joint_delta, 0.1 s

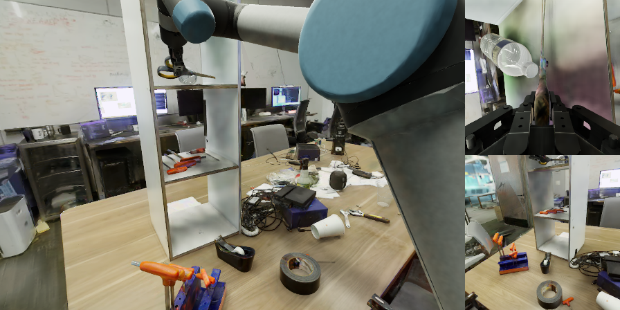R joints -177 -60 45 -120 -108 100, 823 103 667, 70 -27 -67, -66 14 -74, 16. Camera 90 410 613, 78 -56 -30, -59 -81 -1

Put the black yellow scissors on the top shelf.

R500492532476500500484
